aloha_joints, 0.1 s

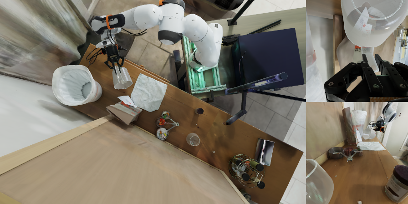R joints -17 37 -3 -95 65 77 -138, 586 55 165, -13 98 -16, -99 -14 0, 23. Camera 393 327 1368, 0 -4 -100, -99 14 0
[-0.300, 0.651, -0.059, -1.663, 1.133, 1.344, -2.411, 0.27]

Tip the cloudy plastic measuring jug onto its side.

[-0.302, 0.646, -0.062, -1.667, 1.136, 1.339, -2.411, 0.00]
